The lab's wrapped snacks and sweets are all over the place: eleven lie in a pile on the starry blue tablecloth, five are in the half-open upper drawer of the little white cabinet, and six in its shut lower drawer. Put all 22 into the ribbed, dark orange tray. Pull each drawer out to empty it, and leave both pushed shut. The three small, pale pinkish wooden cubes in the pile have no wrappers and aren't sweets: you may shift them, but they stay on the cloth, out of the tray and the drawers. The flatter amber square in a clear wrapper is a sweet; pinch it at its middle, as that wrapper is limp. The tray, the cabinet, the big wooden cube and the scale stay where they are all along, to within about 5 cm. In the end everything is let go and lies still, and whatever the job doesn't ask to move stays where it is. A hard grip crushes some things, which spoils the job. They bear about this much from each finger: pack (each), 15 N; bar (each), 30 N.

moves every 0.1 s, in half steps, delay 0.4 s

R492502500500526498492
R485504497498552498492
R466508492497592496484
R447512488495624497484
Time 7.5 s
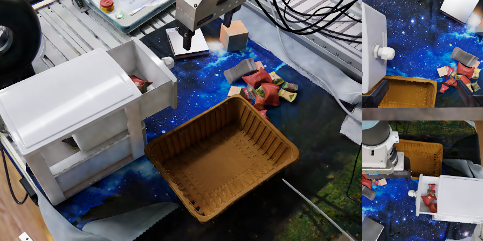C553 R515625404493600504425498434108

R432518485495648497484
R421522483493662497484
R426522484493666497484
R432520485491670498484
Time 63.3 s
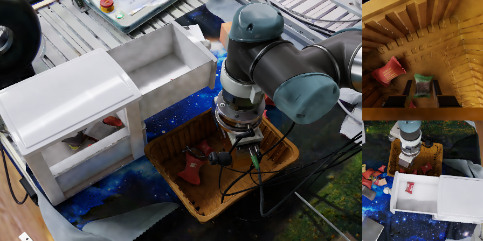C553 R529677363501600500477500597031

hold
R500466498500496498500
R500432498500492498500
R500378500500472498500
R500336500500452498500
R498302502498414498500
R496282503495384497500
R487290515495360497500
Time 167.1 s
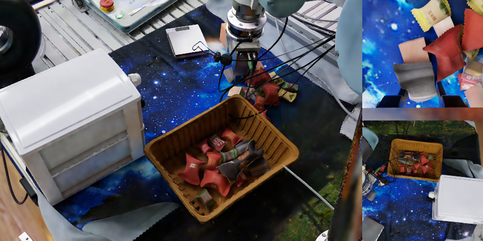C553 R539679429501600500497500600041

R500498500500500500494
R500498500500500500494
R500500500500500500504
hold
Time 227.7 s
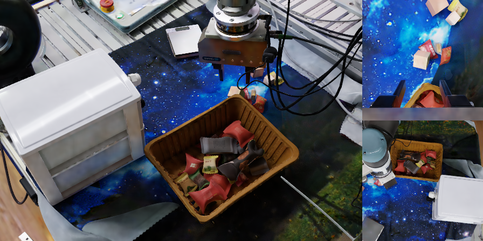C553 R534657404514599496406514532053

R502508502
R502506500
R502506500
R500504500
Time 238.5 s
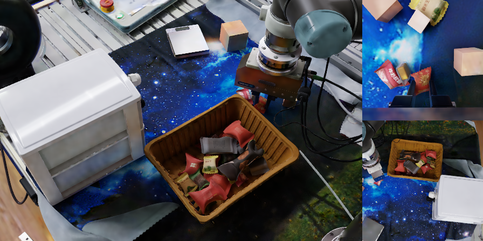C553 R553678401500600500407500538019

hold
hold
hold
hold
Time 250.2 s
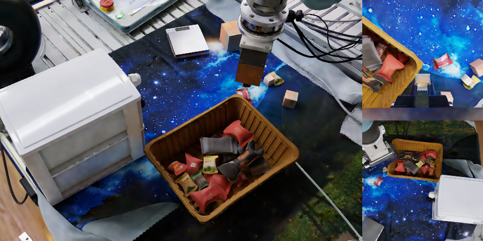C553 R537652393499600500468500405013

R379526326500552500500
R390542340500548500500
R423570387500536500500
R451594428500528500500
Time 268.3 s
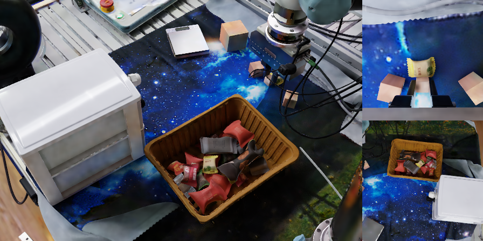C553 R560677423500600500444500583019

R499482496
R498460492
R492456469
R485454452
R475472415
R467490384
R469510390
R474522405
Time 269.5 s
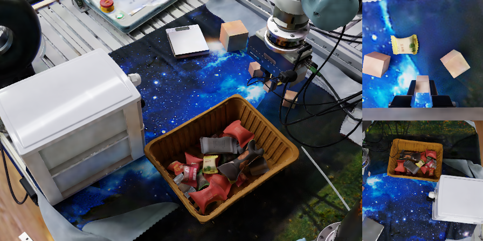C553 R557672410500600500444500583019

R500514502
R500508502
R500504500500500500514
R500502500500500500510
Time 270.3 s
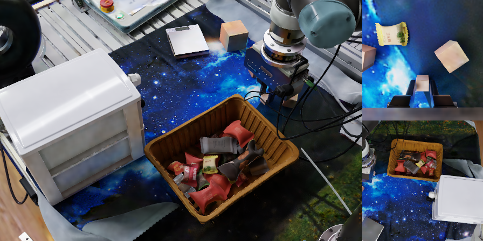C553 R556677407500600501444500583026

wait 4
R500466500500492500500
R500432500500484500500
R503404506500452500500
R505386513500420500500
R515408534500378500512
R523432555500344500512
R536460581500330500509
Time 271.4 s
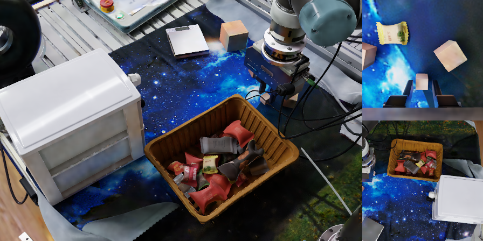C553 R556674406500600500441500581030

R544482600500324500500
R548498611500326500500
R551510616500326500500
R540518592500352500500
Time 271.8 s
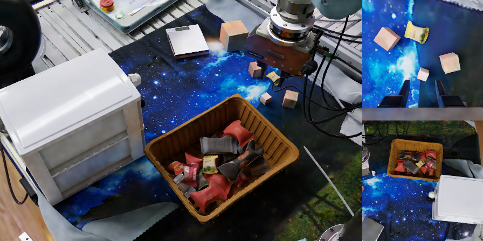C553 R557664409500600500417500555040

R529522568500380500500
R518520541502416500500
R508516521502450502500
R502510510502474502500
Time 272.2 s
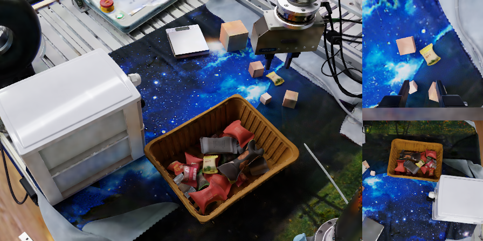C553 R561662419500600500400500492041

R499506504500488502500
R498506500
hold
hold
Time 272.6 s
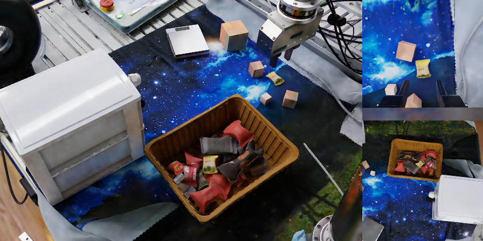C553 R565664426500600500415500447041

hold
hold
hold
hold
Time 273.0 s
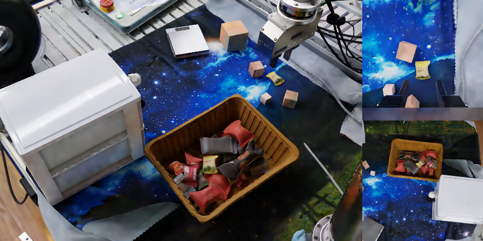C553 R565665427499600500417500444041

R500530500
R500562500
R500584500
R500596498
R500576498
R502552498
R500530498
R500516498
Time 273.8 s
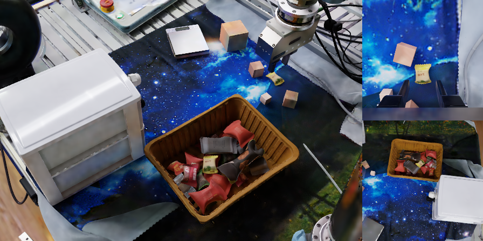C553 R565670427499600500418499443041

R500508498
R500504500
hold
hold
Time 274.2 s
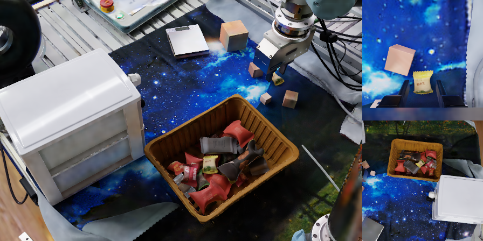C553 R565678427499600500418499443041

R500500500500500498495
R500500500500500498495
R500498500500500500492
R500498500500500500492
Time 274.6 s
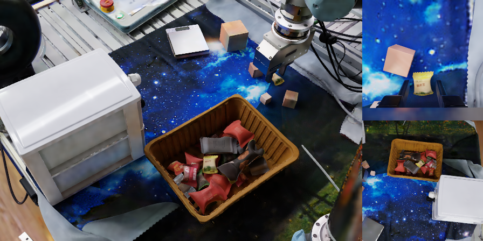C553 R565679427499600500418499443041

R500498500500500500492
R500498500500500500492
R500498500500500500492
R500498502500500500492
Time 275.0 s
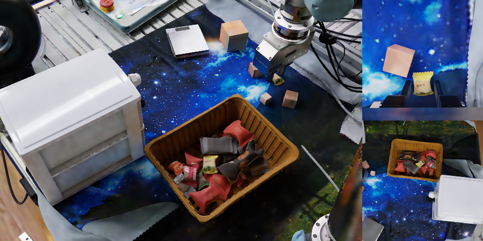C553 R565679427500600500417500444036

R500498500500500500492
R500498500500500500495
R500500500500500500495
R500500500502500500506
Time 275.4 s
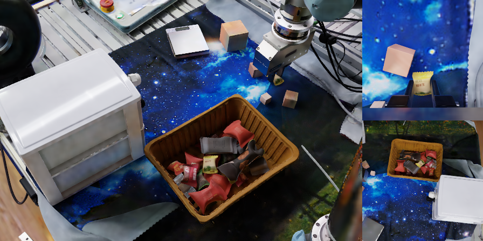C553 R565679427500600500417500444025

hold
hold
hold
hold
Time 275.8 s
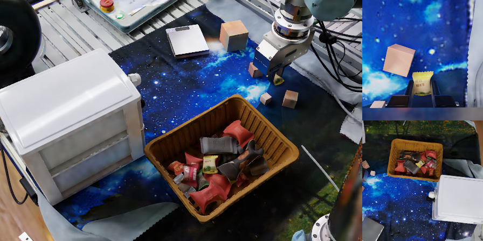C553 R565679427500600500417500444025

hold
hold
hold
hold
R500470500
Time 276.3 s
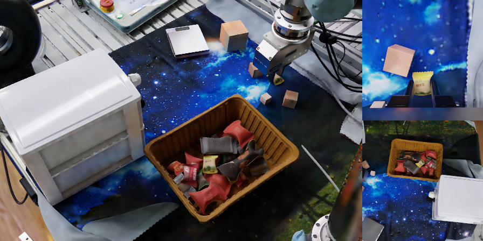C553 R565679427500600501417500444025

R500440500
R498404498
R497376496
R483358477
R471346457
R439374406
R412404362
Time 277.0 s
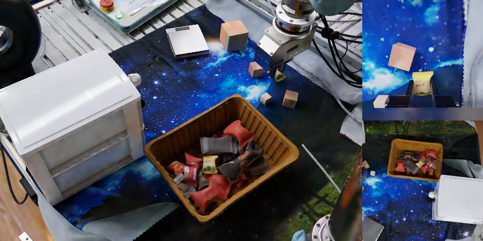C553 R565675426500600501417500444025

R389448328
R377484304
R374502298
R375508298
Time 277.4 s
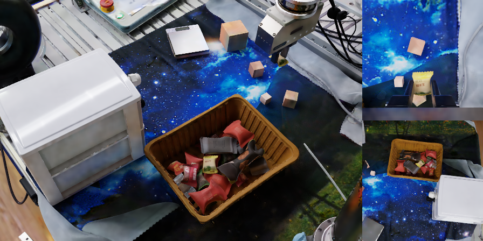C553 R561657421500600501417500444025

R378508301
R381504303
R381506305
R381510307
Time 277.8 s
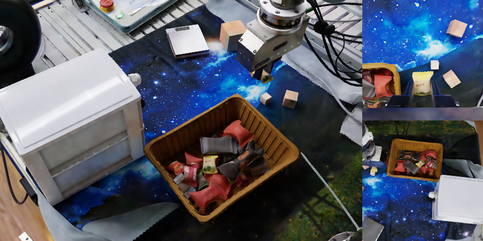C553 R549652403500600501417500444025

R393528323
R404546339
R434574391
R461596434
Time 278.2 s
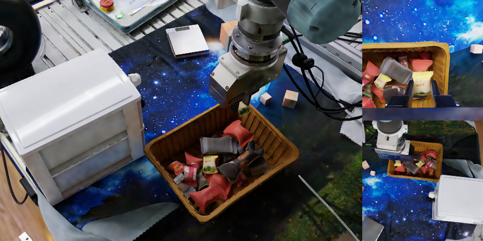C553 R532653376500600501417500444025

R485592472
R502584498
R505560505
R505538507
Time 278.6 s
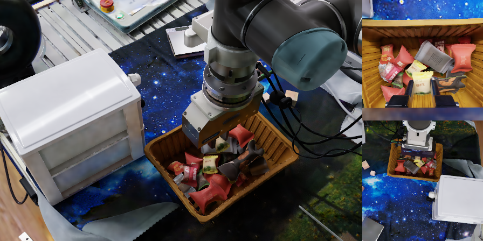C553 R520658357500600501417500444025

R505522505
R503512504
R503506504498500500514
R502504502498500500512
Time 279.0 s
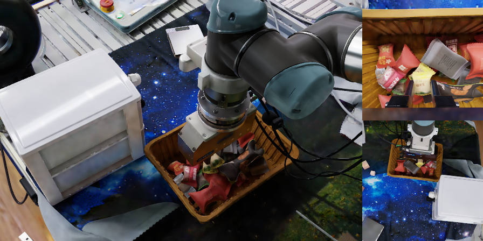C553 R519668355500600501417500444025

R500502502498500500509
R500500500
hold
hold
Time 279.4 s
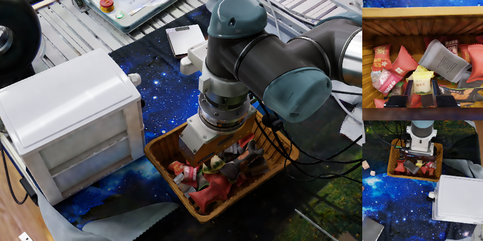C553 R519670356500600501417500444032

hold
hold
hold
hold
hold
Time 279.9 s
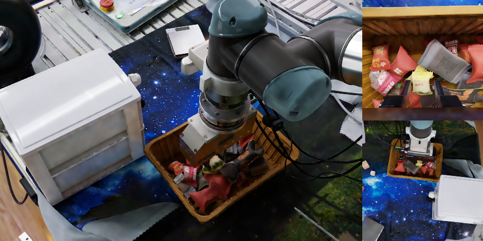C553 R519670356500600500417500444036

hold
R500458500
R500418498
R509360492500500500533
R520316486500500500533
R552298465500500500523
R582294448500500500505
R592342439
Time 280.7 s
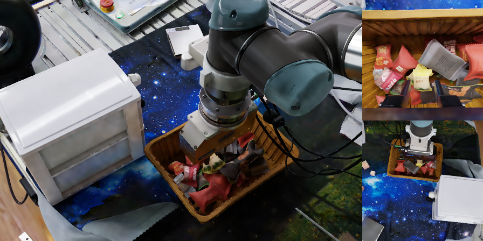C553 R519666356499600500417500444042

R594388437
R572436451
R549468468
R527486483
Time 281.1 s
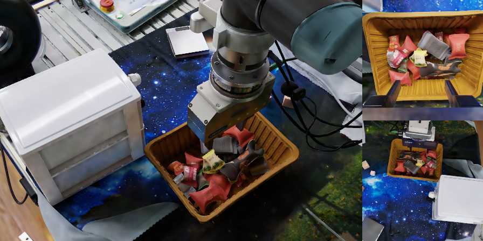C553 R524643353499600500417500444069

R515496491
R507502495
R504504497
R502504498
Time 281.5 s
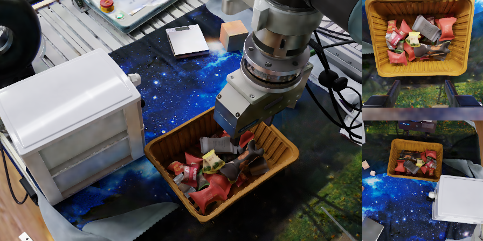C553 R533632347499600500417500444069

hold
hold
hold
hold
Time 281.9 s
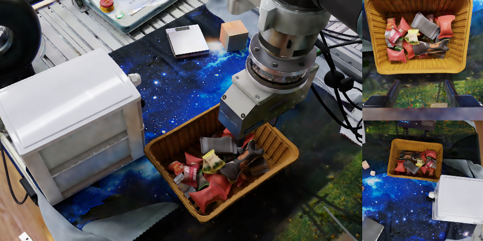C553 R535632346499600500417500444069

hold
hold
hold
hold
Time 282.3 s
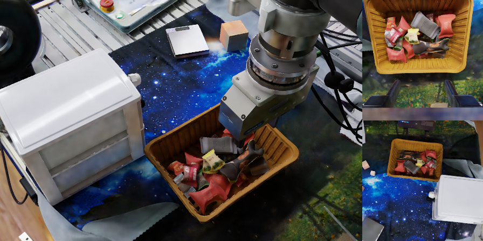C553 R535632346499600500417500444069

hold
hold
hold
hold
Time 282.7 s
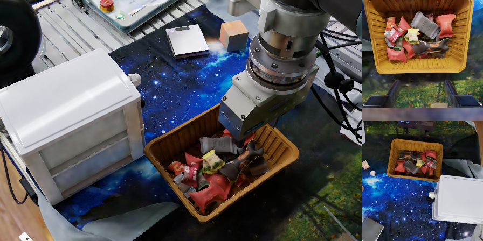C553 R535632346499600500417500444069

hold
hold
hold
hold
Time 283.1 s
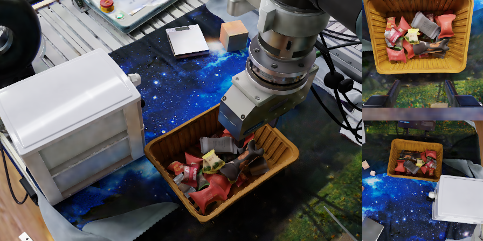C553 R535632346499600500417500444069

done
